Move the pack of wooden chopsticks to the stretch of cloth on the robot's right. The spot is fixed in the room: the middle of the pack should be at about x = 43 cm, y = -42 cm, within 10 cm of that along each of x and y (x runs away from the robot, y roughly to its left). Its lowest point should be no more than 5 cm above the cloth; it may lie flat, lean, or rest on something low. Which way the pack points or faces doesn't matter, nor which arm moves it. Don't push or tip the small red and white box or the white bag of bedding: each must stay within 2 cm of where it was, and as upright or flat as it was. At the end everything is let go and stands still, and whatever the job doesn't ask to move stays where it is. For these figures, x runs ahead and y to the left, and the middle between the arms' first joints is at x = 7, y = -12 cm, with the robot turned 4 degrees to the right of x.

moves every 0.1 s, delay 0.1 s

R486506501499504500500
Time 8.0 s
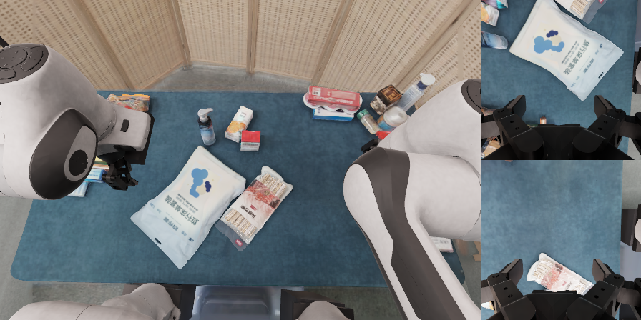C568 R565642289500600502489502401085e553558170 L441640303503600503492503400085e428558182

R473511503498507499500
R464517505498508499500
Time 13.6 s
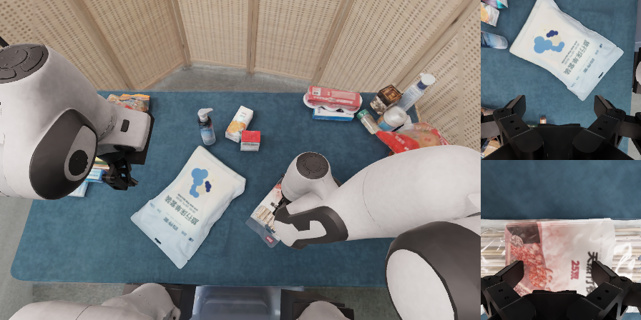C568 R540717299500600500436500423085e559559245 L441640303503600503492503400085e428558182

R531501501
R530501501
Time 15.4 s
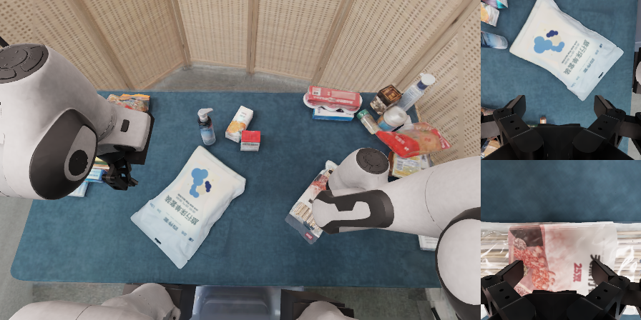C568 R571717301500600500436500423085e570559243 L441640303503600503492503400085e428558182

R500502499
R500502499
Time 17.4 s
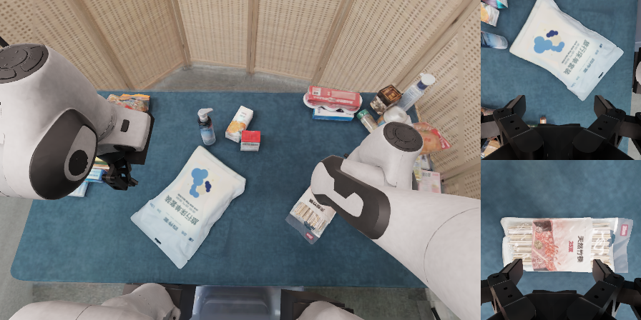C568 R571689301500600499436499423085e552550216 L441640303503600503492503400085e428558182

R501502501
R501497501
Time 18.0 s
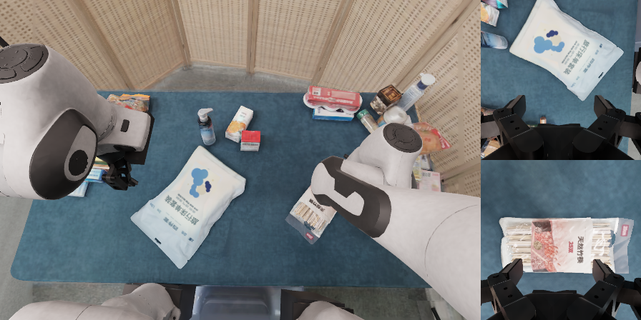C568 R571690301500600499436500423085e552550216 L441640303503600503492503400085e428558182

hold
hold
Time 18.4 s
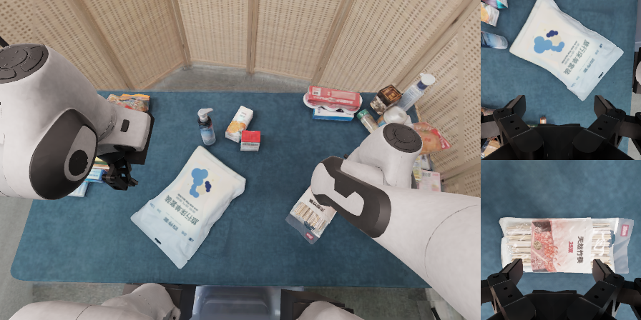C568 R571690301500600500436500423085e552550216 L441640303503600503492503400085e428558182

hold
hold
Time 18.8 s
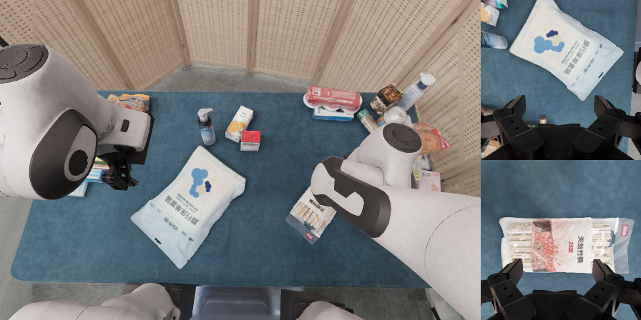C568 R571690301500600500436500423085e552550216 L441640303503600503492503400085e428558182

hold
hold
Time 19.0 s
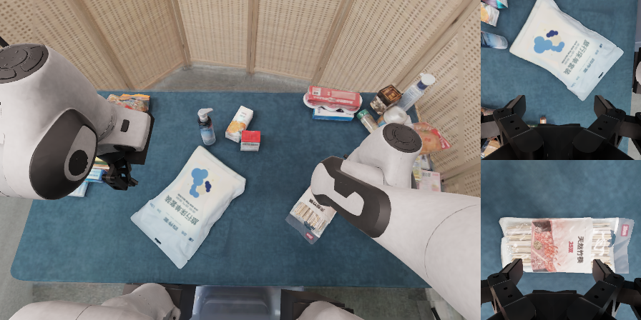C568 R571690301500600500436500423085e552550216 L441640303503600503492503400085e428558182

done
